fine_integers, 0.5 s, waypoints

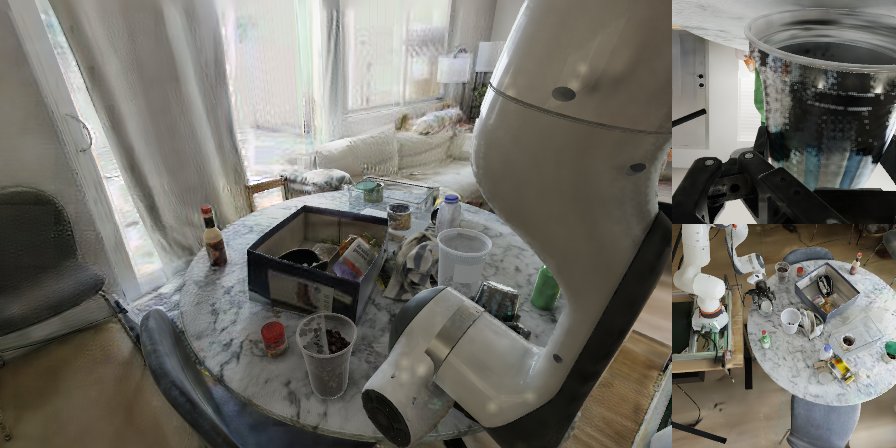R 310 6 89, 13 -97 -20, 99 14 -3, 78. Camera 117 507 506, 71 -54 -45, -61 -79 -3
30972,591,8909,12291,14501,-10416,7809

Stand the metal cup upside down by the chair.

31655,2649,7538,12785,14468,-10074,7738
